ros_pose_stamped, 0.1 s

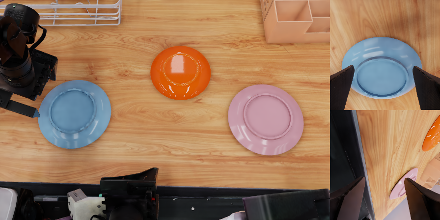R 61 52 59, 65 -2 -76, 76 0 65, 61. L 260 302 69, 8 31 -95, 97 -26 0, 84. Camera -8 14 698, 35 2 -94, 1 -100 -1
right_pose: {position: {x: 0.0614, y: 0.0520, z: 0.0589}, orientation: {x: 0.666, y: 0.660, z: 0.238, w: 0.254}}
right_gripper: {position: 0.0606}
left_pose: {position: {x: 0.2602, y: 0.3022, z: 0.0687}, orientation: {x: -0.782, y: -0.602, z: -0.128, w: 0.101}}
left_gripper: {position: 0.0844}

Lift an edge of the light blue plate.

right_pose: {position: {x: 0.0624, y: 0.0512, z: 0.0584}, orientation: {x: 0.665, y: 0.659, z: 0.239, w: 0.257}}
right_gripper: {position: 0.0597}
left_pose: {position: {x: 0.2607, y: 0.3023, z: 0.0665}, orientation: {x: -0.782, y: -0.602, z: -0.130, w: 0.100}}
